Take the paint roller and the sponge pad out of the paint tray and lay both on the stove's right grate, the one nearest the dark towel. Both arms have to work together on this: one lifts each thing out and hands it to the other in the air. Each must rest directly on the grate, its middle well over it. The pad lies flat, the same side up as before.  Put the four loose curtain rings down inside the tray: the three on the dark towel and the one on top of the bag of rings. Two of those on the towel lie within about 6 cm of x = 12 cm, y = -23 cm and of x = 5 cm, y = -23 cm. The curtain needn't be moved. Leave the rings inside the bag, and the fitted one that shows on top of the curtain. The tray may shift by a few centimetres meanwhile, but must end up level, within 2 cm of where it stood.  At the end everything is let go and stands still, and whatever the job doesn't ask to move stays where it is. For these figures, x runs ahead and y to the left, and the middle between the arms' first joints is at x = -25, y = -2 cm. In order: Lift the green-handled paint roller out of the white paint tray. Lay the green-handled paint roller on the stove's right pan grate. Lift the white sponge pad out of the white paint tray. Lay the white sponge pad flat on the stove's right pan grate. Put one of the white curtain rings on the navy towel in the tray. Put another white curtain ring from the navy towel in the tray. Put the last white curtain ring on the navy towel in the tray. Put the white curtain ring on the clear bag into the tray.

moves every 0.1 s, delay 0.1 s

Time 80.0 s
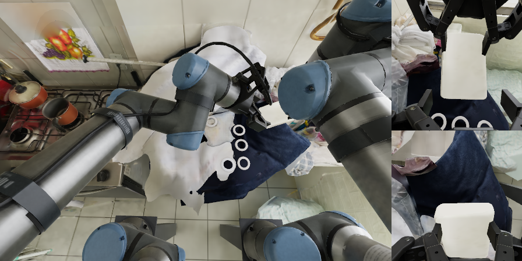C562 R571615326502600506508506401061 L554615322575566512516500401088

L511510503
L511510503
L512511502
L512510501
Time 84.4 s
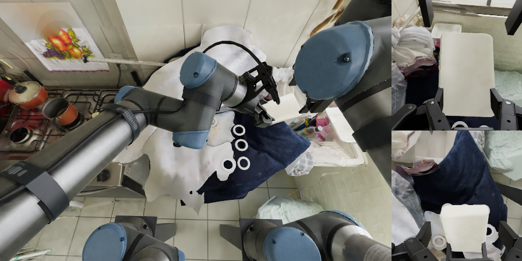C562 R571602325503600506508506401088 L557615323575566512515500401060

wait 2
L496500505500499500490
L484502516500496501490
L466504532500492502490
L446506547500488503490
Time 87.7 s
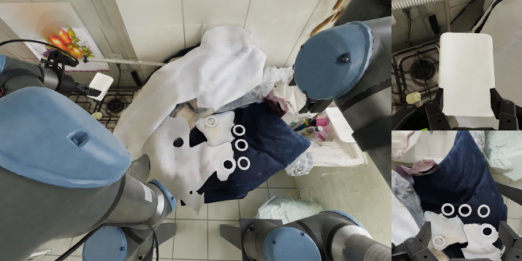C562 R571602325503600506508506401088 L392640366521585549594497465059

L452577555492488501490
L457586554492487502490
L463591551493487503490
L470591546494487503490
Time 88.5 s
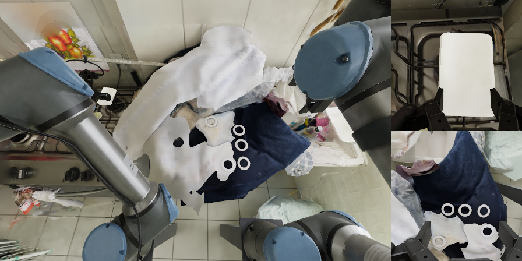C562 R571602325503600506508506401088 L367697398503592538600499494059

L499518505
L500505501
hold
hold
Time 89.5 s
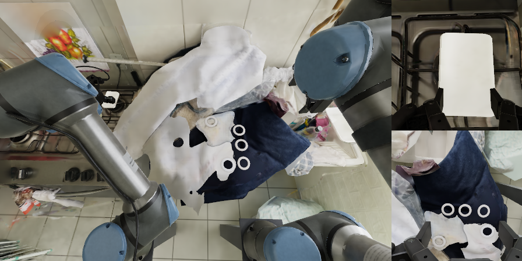C562 R571602325503600506508506401088 L366708402501593538600500497059

L500508503
L500508501
L500507501
L500503501
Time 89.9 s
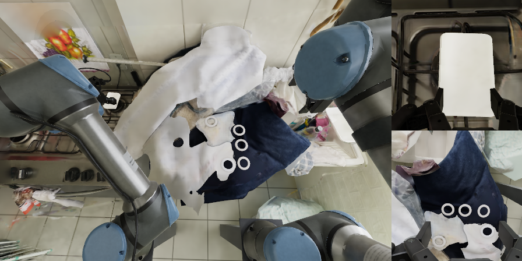C562 R571602325503600506508506401088 L366711403501593538600500497059

L500500501500500500529
L500500501500500500529
L500500500500500500529
L500500500500500500523
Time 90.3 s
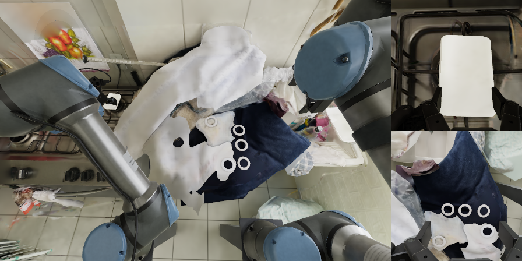C562 R571602325503600506508506401088 L366712403501593538600500497071

L500500500500500500511
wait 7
L500494498
L500489497
L500484495
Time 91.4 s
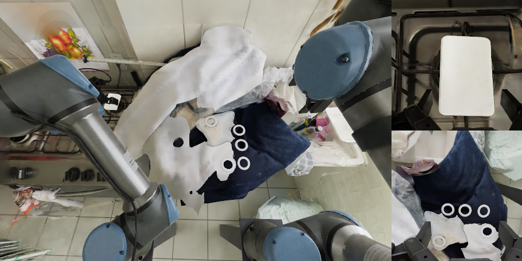C562 R571602325503600506508506401088 L366711403501593538600500497088

L499483494
L499482494
L499482494
L499486496
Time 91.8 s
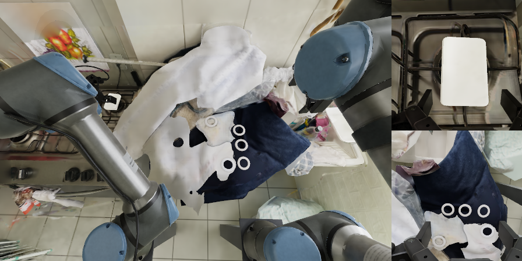C562 R571602325503600506508506401088 L367705401501593537600500497088

L499492497
L499497499
hold
hold
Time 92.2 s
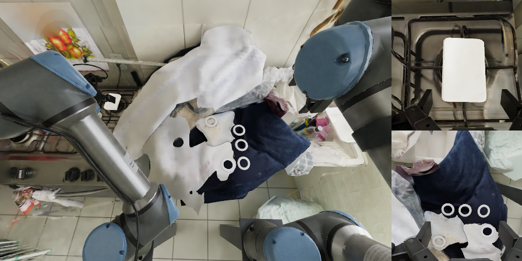C562 R571602325503600506508506401088 L367703400501593538600500497088

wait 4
L498491492
L495468473
L493441449500499500500
L496428433
L502435432
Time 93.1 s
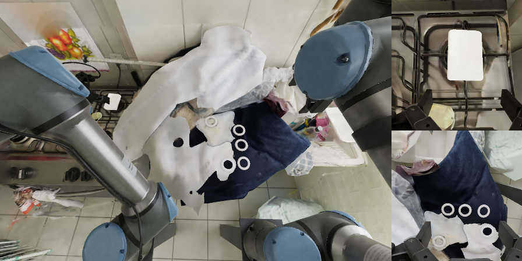C562 R571602325503600506508506401088 L365689388501593537600500498088

L504457450
L503480476
L501496494
hold
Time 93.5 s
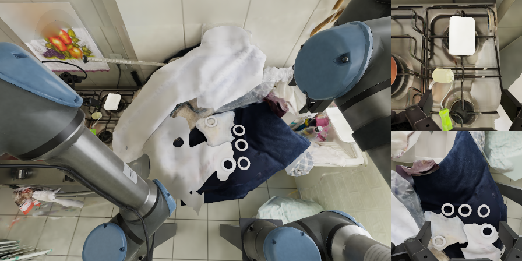C562 R571602325503600506508506401088 L366675372501593538600500498088

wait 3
R498503500501501501500
R493513501502503501500
R487528502503506502500
R480544502503509503500
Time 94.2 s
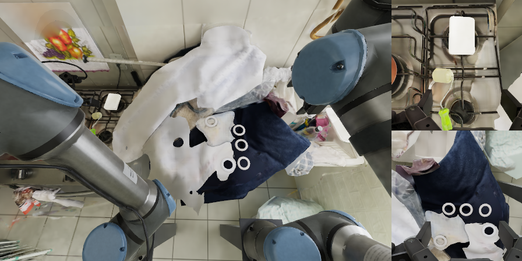C562 R570605325502600508506507400088 L366675372501593538600500498088

R476557499504512504500
R473566494504515505500
R472573488505517506500
R473576482505518508500
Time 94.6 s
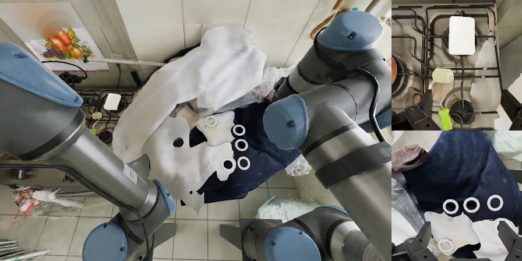C562 R561626324499599512490512401088 L366675372501593538600500498088

R476577476504517508500
R480575470503517509500
R485571467503517509500
R490564464503516509500
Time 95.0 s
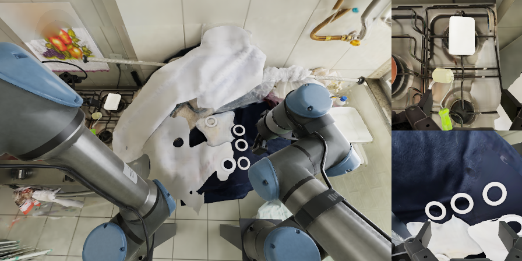C562 R553654315492598518467515407088 L366675372501593538600500498088

R494554466502514508500
R498543469501511507500
R499532476500509506500
R501519485500505503500
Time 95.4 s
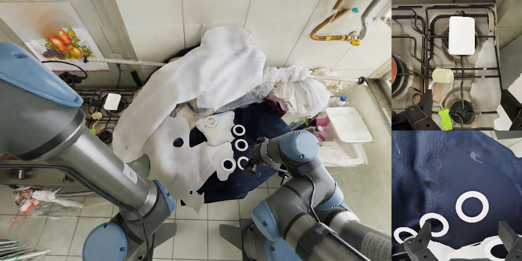C562 R551673304486596522451513414088 L366675372501593538600500498088

R500508494
hold
hold
hold
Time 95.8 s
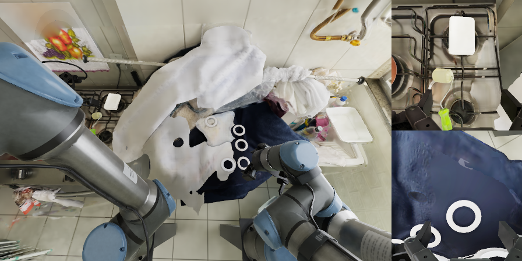C562 R551676301485596522448512415088 L366675372501593538600500498088

hold
R499505501500500500489
R498509502500500500489
R498513502499500500489
R498512502
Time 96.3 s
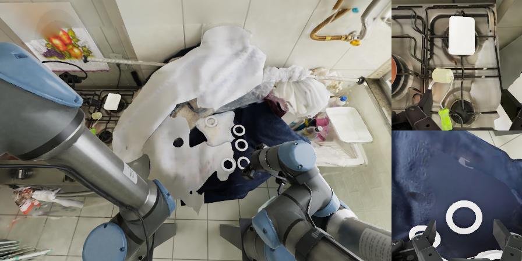C562 R551678301485596523448512415077 L366675372501593538600500498088

R499511501
R499508501
R499507501
R499507501
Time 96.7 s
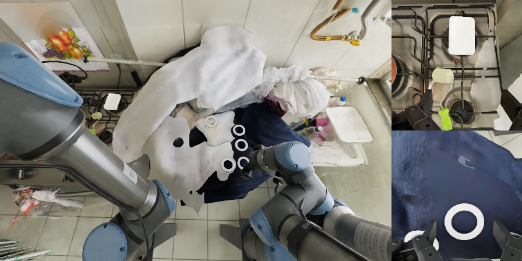C562 R550681302485596522448511415077 L366675372501593538600500498088

R499507501
R499504500
hold
hold
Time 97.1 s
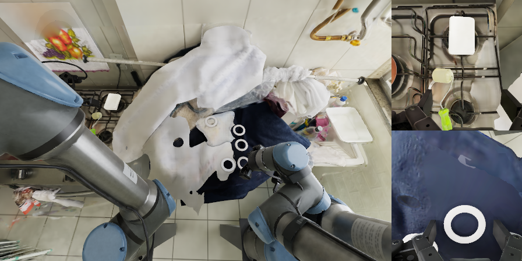C562 R550683303485596522448511415077 L366675372501593538600500498088

hold
R501501500499500500470
R501501500499500500470
R500500500500500500471
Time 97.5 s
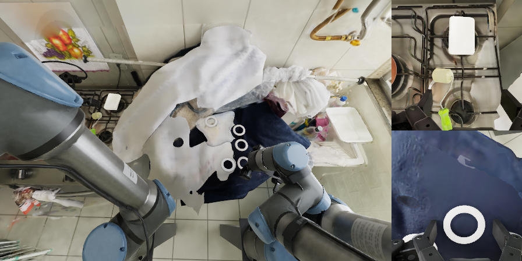C562 R550683302485596522448511415068 L366675372501593538600500498088

R500498499500500500487
R500500500500500500492
R500500500500500500492
R501499500500500500492
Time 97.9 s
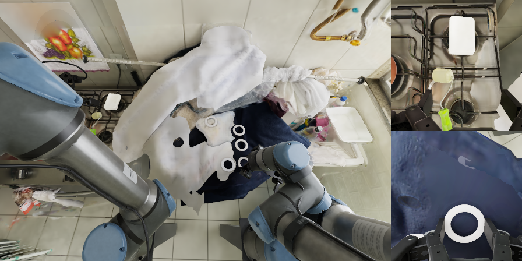C562 R550683302485596521448511415055 L366675372501593538600500498088

hold
hold
hold
hold
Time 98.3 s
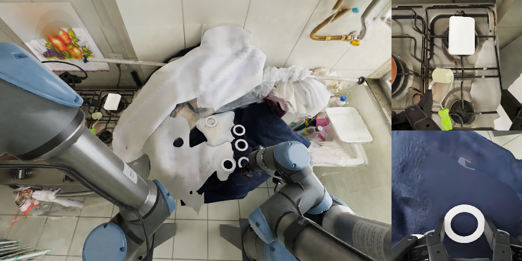C562 R551683302485596521448511415055 L366675372501593538600500498088

R500493499
R501488498
R501483497
R500489498
R500494499
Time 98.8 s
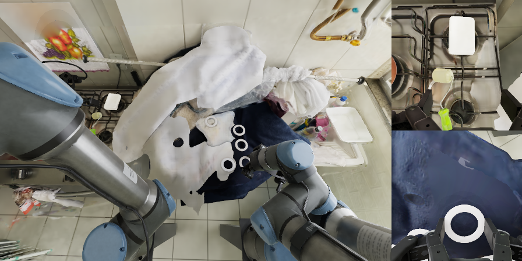C562 R551679302485596521448511415055 L366675372501593538600500498088

hold
hold
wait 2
R502499502
R507494508500503499490
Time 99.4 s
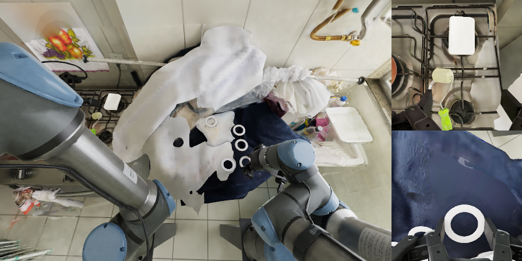C562 R551678301485596522448511415055 L366675372501593538600500498088

R515488517499506499490
R525482526498509498490
R536478533497511498490
R547474537496513497490
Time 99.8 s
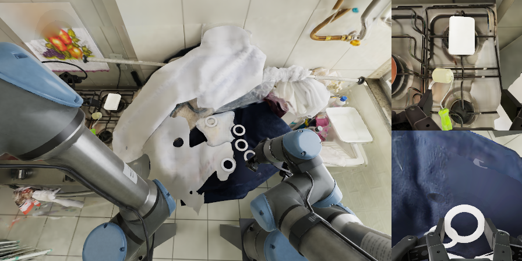C562 R557673308488597521442510419055 L366675372501593538600500498088

R560472539495514497490
R573470538495515498490
R586470533495516499490
R596470526495517500490
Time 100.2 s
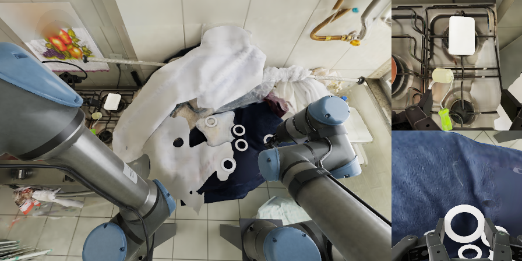C562 R580663322494598517428508431055 L366675372501593538600500498088

R603472516495517500490
R606474506495517501490
R604476495495516501490
R598480486496514502490
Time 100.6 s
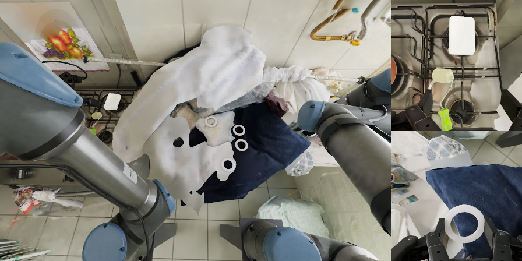C562 R612653328497599513417505445055 L366675372501593538600500498088

R587483480497512502490
R573487477497510502490
R555490480498508501490
R534495486499505501490
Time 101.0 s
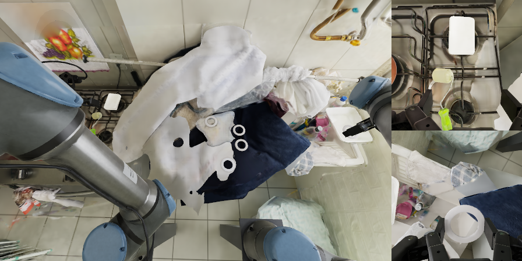C562 R647646321496600509408500460055 L366675372501593538600500498088

R515499494
R503501498
hold
hold
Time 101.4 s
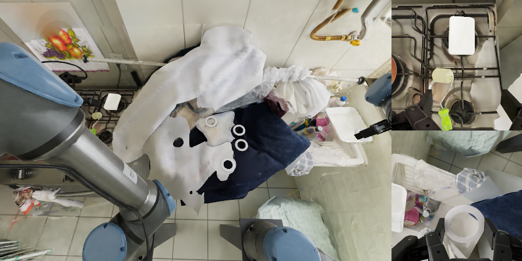C562 R653645318496600509407499463055 L366675372501593538600500498088

hold
R502501503
R510502513500501500490
R521505528500503500490
R533510543501504500490
R543517554502505500490
R552525563503506500490
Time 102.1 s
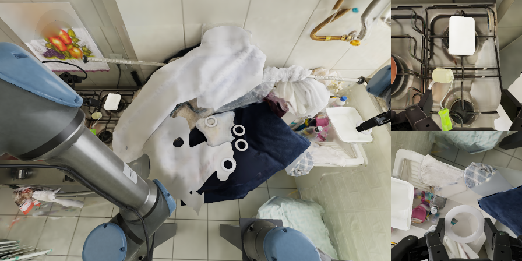C562 R661647329496599509406500466055 L366675372501593538600500498088

R559534569502507501490
R563546572502508501490
R565557572503508501490
R564569568503508501490
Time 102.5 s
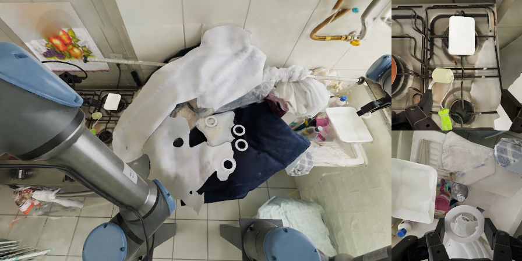C562 R682660354497599513403500474055 L366675372501593538600500498088

R562578562503508501490
R558584554503508501490
R552588545503508500490
R545588536502507501490
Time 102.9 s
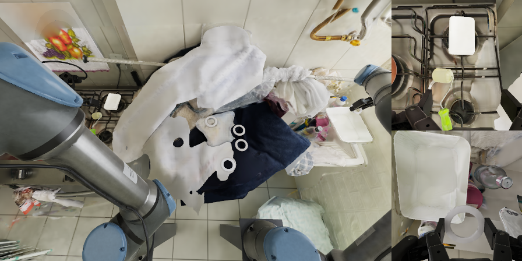C562 R704688376497598517401500484055 L366675372501593538600500498088

R538585528502507501490
R531578520502506501490
R523565513502505500490
R515550507501504500490
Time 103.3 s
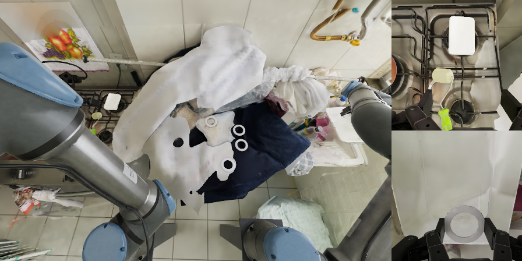C562 R718717386498598520400500492055 L366675372501593538600500498088

R509532503
R504515501
R502505500
hold
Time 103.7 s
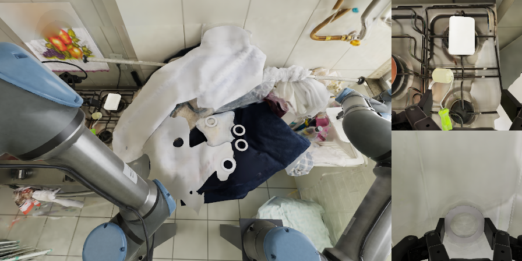C562 R721727388499598521400500495055 L366675372501593538600500498088

hold
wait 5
R500500500500500500522
R499500500500500500522
R500500500500500500522
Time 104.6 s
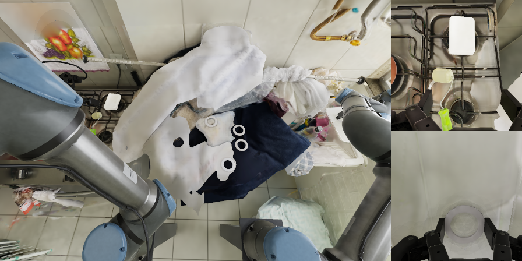C562 R721728388499598521400500495061 L366675372501593538600500498088

R500500500500500500510
hold
hold
hold
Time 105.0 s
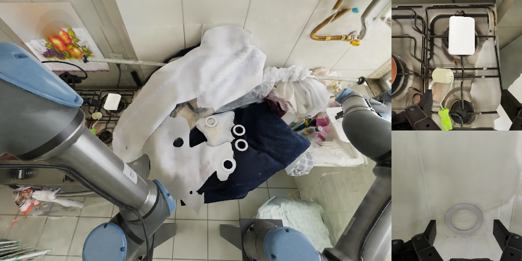C562 R721728388499598521400500495077 L366675372501593538600500498088

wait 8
R499496500
R496484498
R493466496499498500500
R489446494
R483432491499496500500
R477420485499497499500
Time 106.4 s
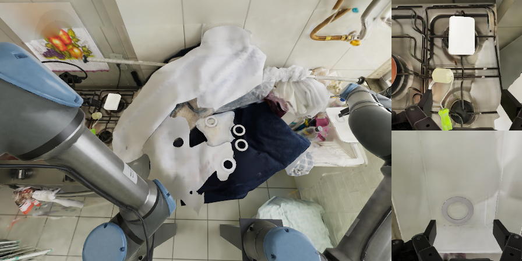C562 R718716385498598520400499493077 L366675372501593538600500498088

R470412478498496499500
R464406469498496499500
R457403460498495499500
R451405452498495499500
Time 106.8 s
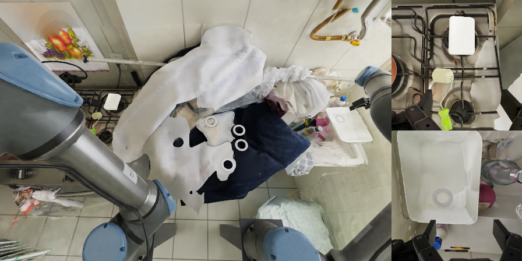C562 R709689378497598517401499489077 L366675372501593538600500498088

R444410444498494499500
R441417437498494499500
R437425430498494499500
R437436427498495499500
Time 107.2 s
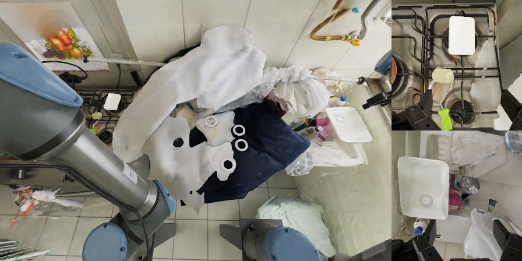C562 R687654355497599514402499482077 L366675372501593538600500498088

R437447425498495499500
R440458427498495499500
R443469430498496499500
R450479436498496500500
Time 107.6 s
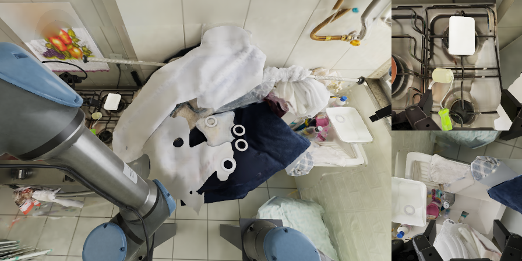C562 R665635328497599511403499476077 L366675372501593538600500498088

R457486444498497500500
R465491454499497500500
R474495466
R484497479500498499500
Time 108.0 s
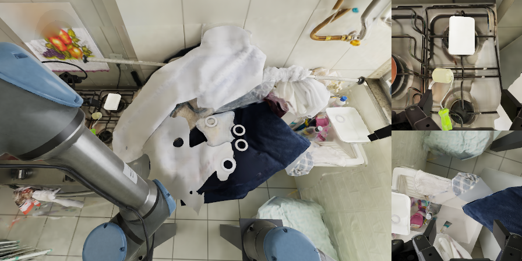C562 R649631308496600509404499473077 L366675372501593538600500498088

R493499492
R498499499
hold
hold
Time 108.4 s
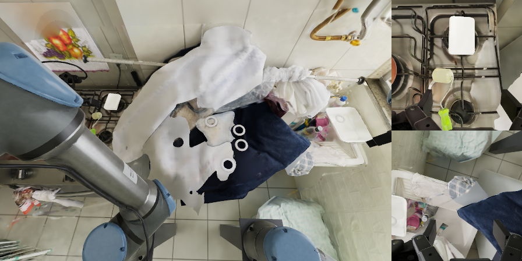C562 R647630305497600509404499471077 L366675372501593538600500498088

hold
R497502504
R486508514499497500500
R469517527499494500500
R449527539498491499500
R433534544499489499500
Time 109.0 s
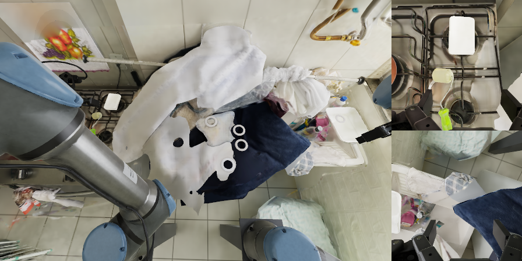C562 R640634311496600507406499467077 L366675372501593538600500498088

R418539545499487498500
R407542540499485498500
R398545533498484498500
R395545522499483498500
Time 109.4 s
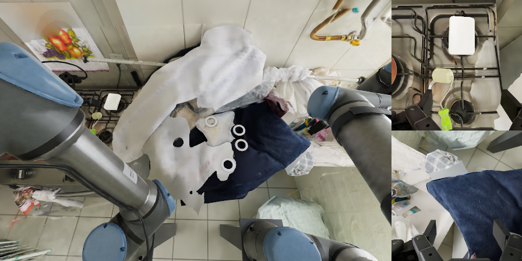C562 R610648326498600505412500452077 L366675372501593538600500498088

R396544510499483498500
R402542498500484497500
R411537490500485497500
R424533484500487498500
